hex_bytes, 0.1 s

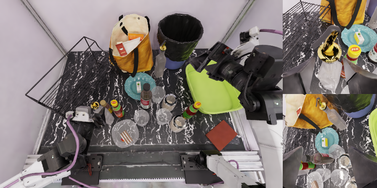R 217 396 315, -28 35 90, 85 53 6, 86. L -212 553 195, 9 11 99, 100 2 -9, 57. Camera 780, -2 90 43, 100 2 0

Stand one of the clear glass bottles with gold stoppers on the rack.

8008008008008008000007FA7FE7FC80080080057B
